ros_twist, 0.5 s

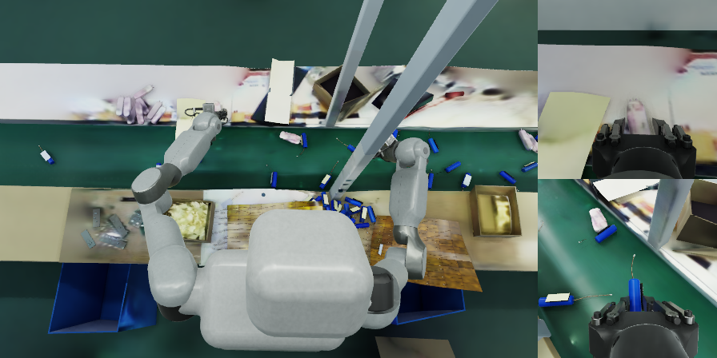R 555 -328 57, 35 41 -84, 78 -63 2, 23. L 757 261 17, 68 4 -73, 6 -100 0, 49. Camera 16 6 1336, 30 1 -95, 2 -100 -1

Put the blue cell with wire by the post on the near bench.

right_twist: {linear: {x: -0.076, y: -0.040, z: 0.020}, angular: {x: 0.01, y: -0.06, z: -0.16}}
right_gripper: {position: 0.008}
left_twist: {linear: {x: 0.000, y: 0.000, z: 0.000}, angular: {x: 0.00, y: 0.00, z: 0.00}}
left_gripper: {position: 0.050}
